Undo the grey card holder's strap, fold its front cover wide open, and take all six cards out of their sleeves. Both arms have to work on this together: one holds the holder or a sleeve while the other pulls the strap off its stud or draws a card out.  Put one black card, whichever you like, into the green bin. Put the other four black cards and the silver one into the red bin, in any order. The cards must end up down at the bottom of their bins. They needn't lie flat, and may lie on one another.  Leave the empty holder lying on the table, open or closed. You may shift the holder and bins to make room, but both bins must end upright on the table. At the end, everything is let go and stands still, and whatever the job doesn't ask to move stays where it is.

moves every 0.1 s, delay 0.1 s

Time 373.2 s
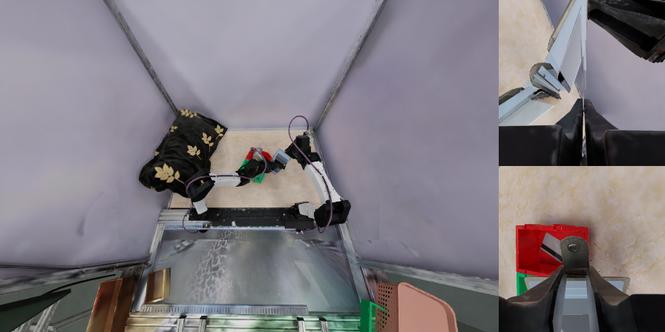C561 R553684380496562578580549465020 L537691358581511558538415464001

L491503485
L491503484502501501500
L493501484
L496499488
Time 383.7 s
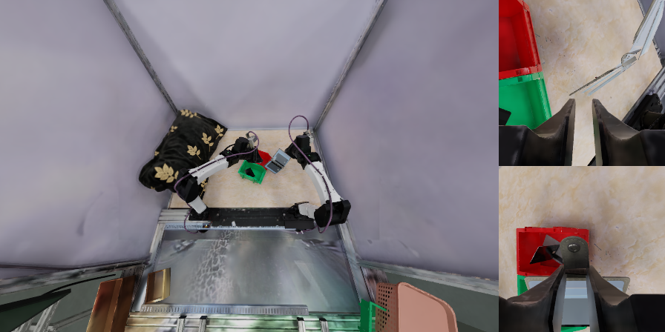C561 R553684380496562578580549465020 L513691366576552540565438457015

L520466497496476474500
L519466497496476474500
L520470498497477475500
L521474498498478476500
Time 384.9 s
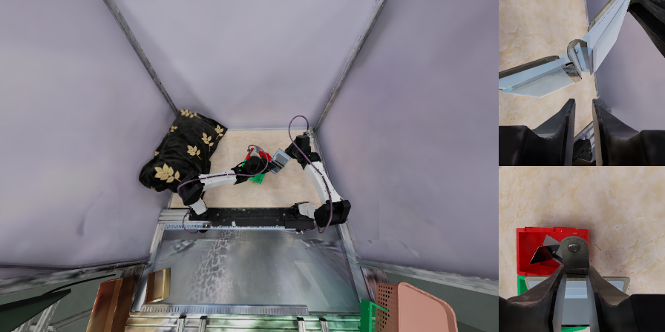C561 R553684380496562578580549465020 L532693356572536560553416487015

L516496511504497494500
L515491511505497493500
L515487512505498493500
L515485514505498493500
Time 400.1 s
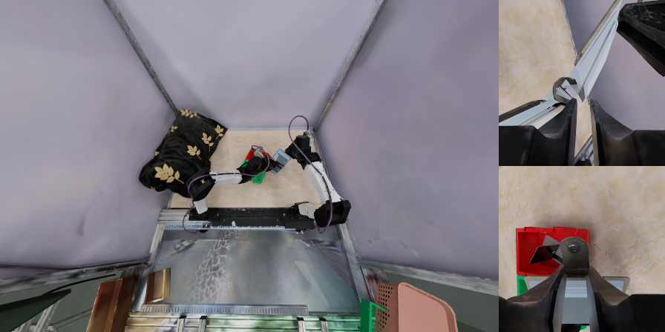C561 R553684380496562578580549465020 L538693362576521561544414475012

L502499502
L501499501
L501500501
L501500499
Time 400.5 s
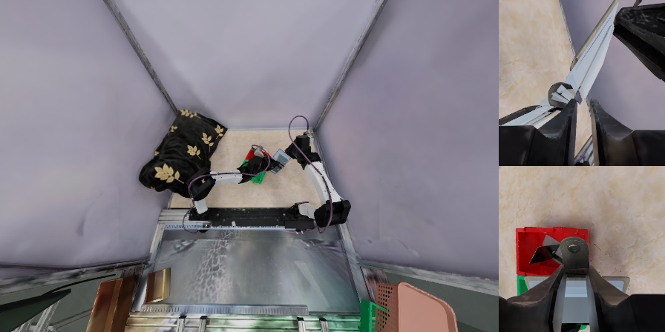C561 R553684380496562578580549465020 L539692363576521562544414475012

hold
hold
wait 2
L500500498
hold
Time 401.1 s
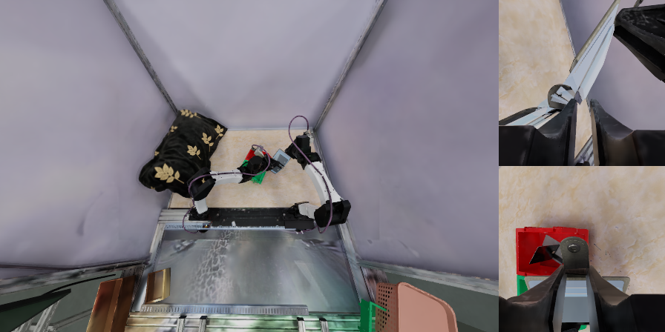C561 R553684380496562578580549465020 L539692363576521562544414475012

hold
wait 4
L499501500500500500495
L498501500500500500495
L498502500500500500495
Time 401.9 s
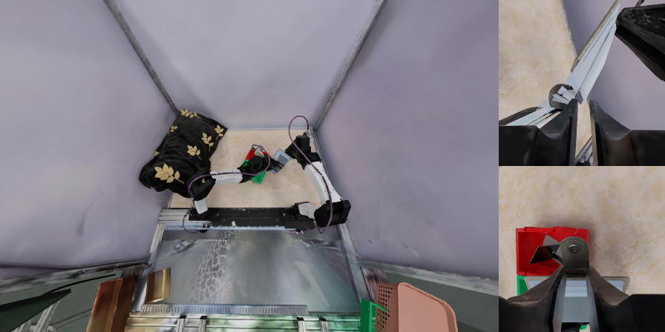C561 R553684380496562578580549465020 L539693363576522562545414476006

L499501500
L499501499500500499495
L499501499
hold
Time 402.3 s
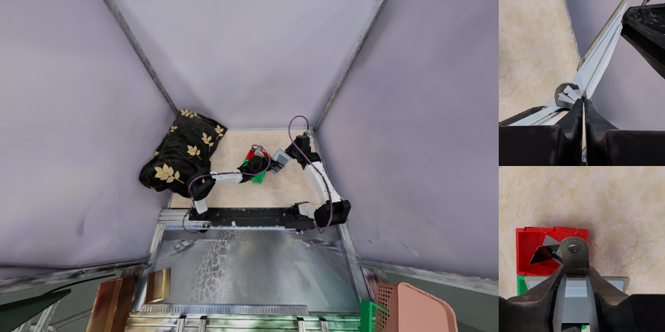C561 R553684380496562578580549465020 L538694363575523562546414476001

hold
hold
L499500499501500499504
hold
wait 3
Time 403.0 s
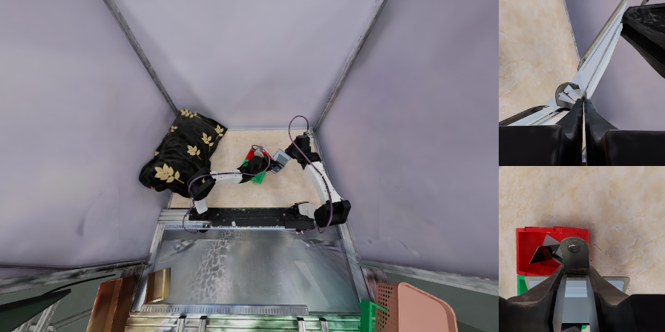C561 R553684380496562578580549465020 L538694363576522562545414476001

hold
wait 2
L498501499
L498501498
L497502497
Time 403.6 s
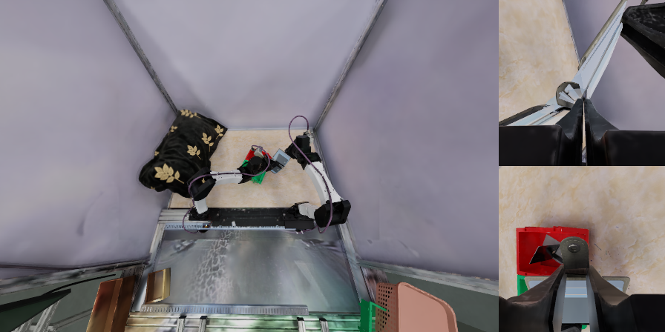C561 R553684380496562578580549465020 L538694363576521562545414475001

L496502496
L494503495
L493503494
L492504493
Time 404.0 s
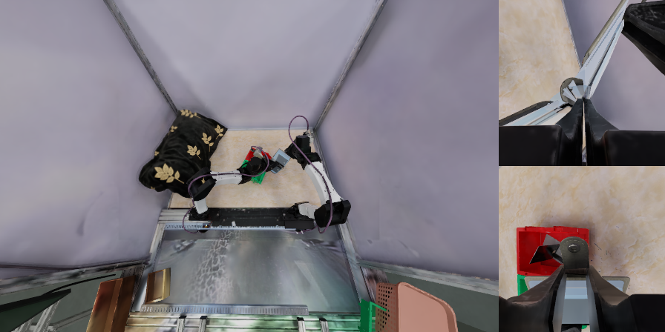C561 R553684379496562578580549465020 L537694362576520562544414475001

L493504493
L493505492
L494505492
L495504494
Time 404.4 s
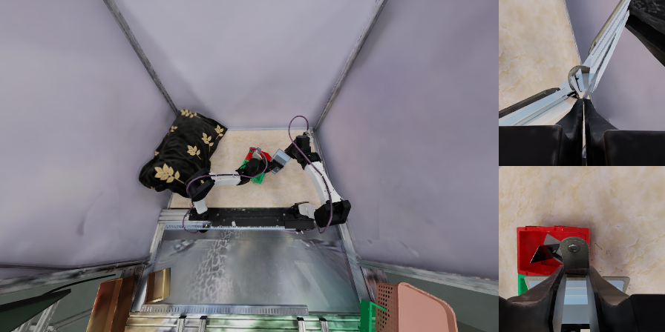C561 R553684379496562578580550465020 L535696360576521561544414475001

L497501497
L498499499
L498498499
L498498500
L498498500
L498498500
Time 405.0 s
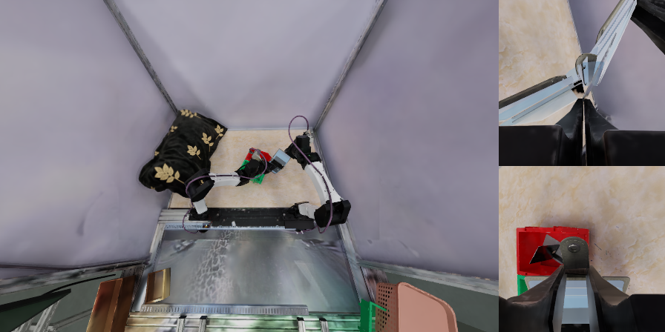C561 R553684380496562578580549465020 L535696359576521561544414475001

hold
hold
hold
hold
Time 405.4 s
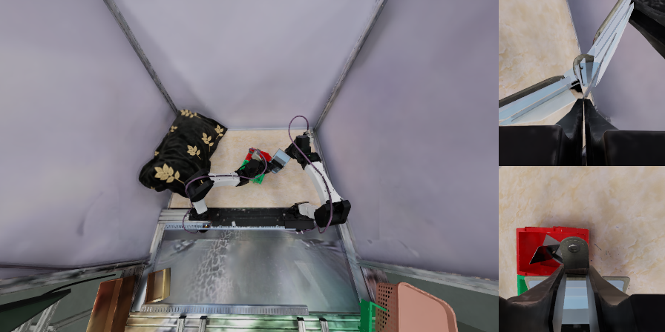C561 R553684380496562578580549465020 L535696360576521562545414475001

hold
L501501500499501500490
L502500502
L503499502500501500514
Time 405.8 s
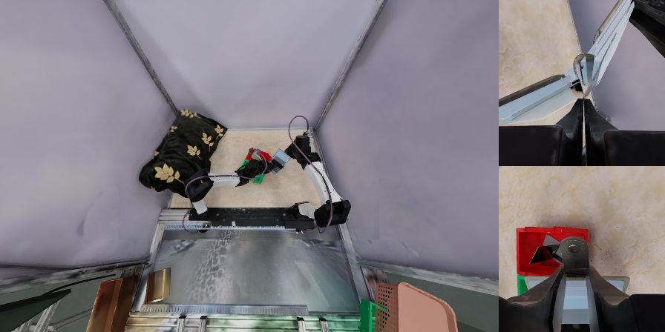C561 R553684380496562578580549465020 L534696359575522562545414475001

L504498503500501500509
L504497504500501500507
L505496506
L507495507
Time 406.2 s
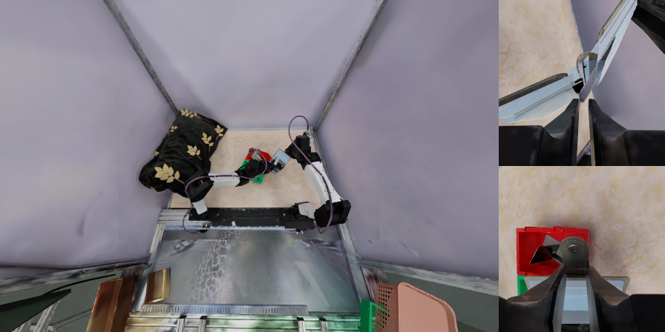C561 R553684380496562578580549465020 L534697359575523562546415476008

L508494508
L508495507
L507498506
L506500505
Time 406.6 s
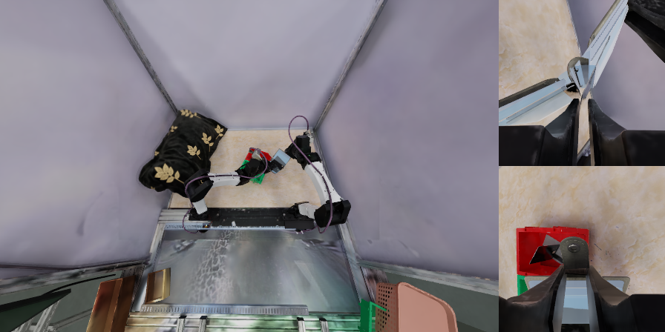C561 R553684380496562578580549465020 L535695360575522562545414475008

L506500505
L506500505
L506501505
L506501505
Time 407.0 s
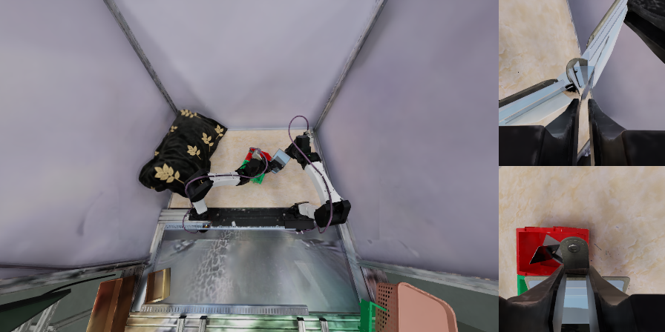C561 R553684380496562578580549465020 L535695360575522562546414475008

L504501504
L502501502
hold
hold
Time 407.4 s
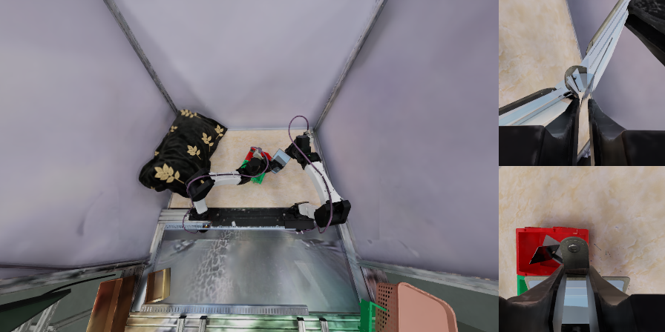C561 R553684380496562578580549465020 L536695361576522561545414475008

hold
hold
hold
hold
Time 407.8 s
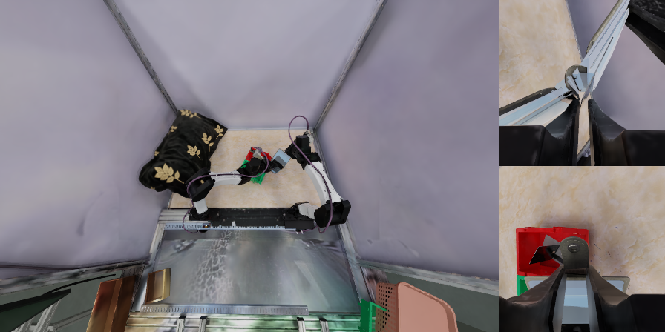C561 R553684380496562578580549465020 L537695361576522561545414475008

L499499500503501498500
L499499500506503497500
L499499499509505495500
L498502497510507495500
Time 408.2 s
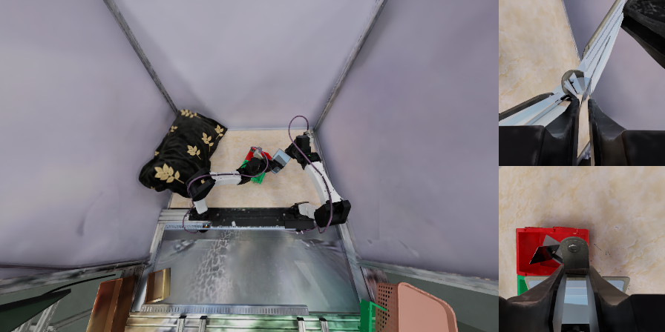C561 R553684380496562578580549465020 L537694362577518561543414471008

L498503494510507495495
L498503493510507496495
L499502493507506497495
L499501493504504499500
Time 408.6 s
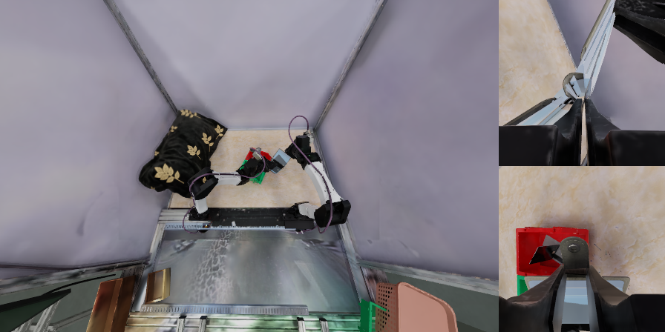C561 R553684380496562578580549465020 L537694362581509558537416460002

L498502491502503499500
L496503489502503499500
L495503487502504498504
L494504485501504498500
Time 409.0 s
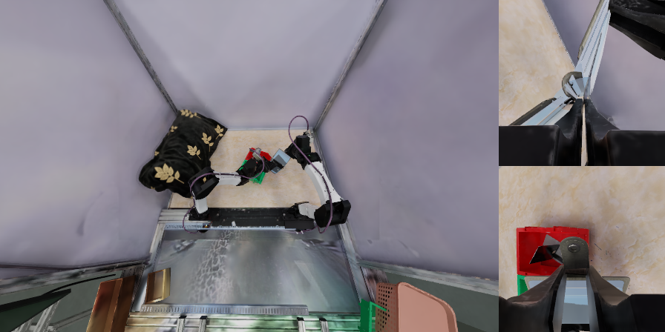C561 R553684379496562578580549465020 L536695361582506557536417457002

L492505481501504498500
L491506479501504499500
L491505479501503499500
L490504481
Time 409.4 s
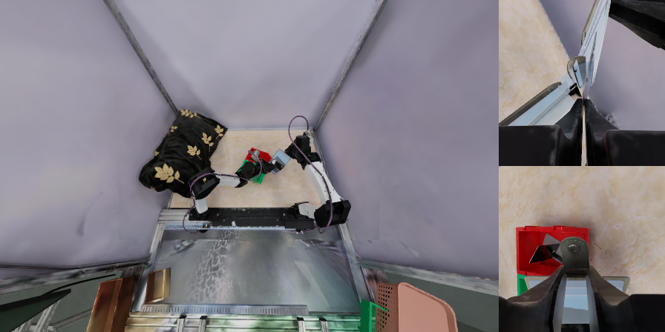C561 R553684379496562578580549465020 L534696359583503556534418455001

L491503482
L492502481500502501500
L493501481
L493501481501503500500
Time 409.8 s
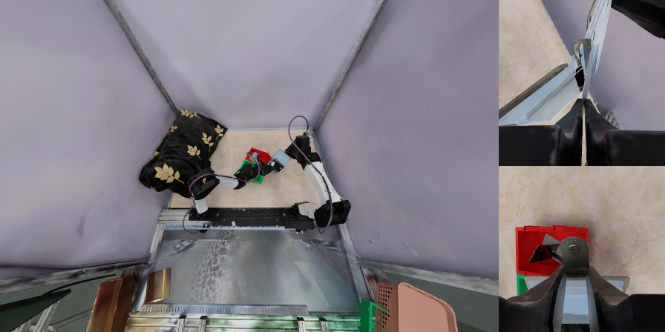C561 R553684379496562578580549465020 L532698357583503556534418454001

L493501482
L495498485
L496495488
L498493489
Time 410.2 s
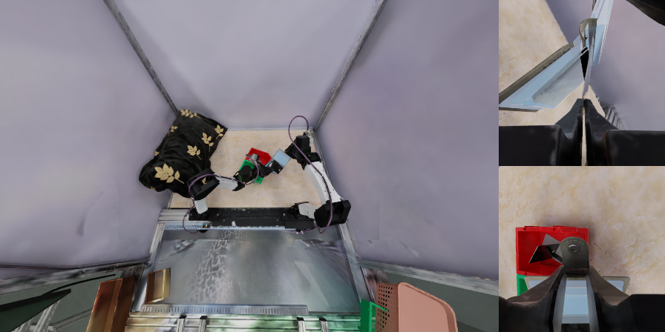C561 R553684379496562578580549465020 L531699355583503555534418454001

L498493489
L498494489
L498494489
L498494491
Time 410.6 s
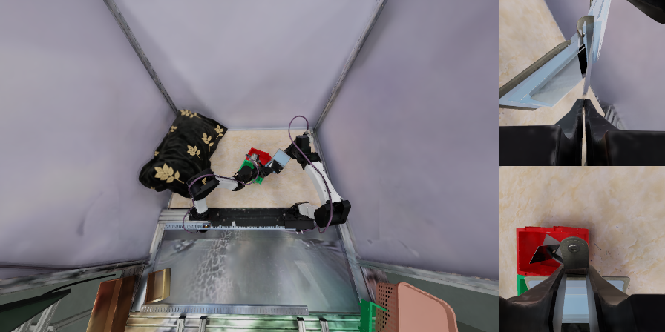C561 R553684380496562578580549465020 L531699354584503554533418453001

L498496495
L499500498
L499503499
L500504500
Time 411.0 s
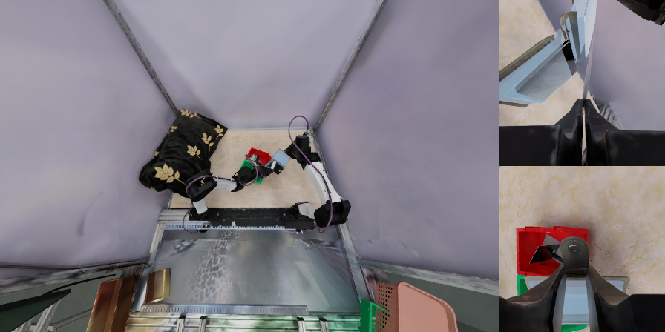C561 R553684380496562578580549465020 L530697352584502554532418452001

L500503500
L500502500
L500502500
L500502500
L500502500
L500502500
L500502500
L486499499501502505490
L471496499502504509499
L458492499504506512500
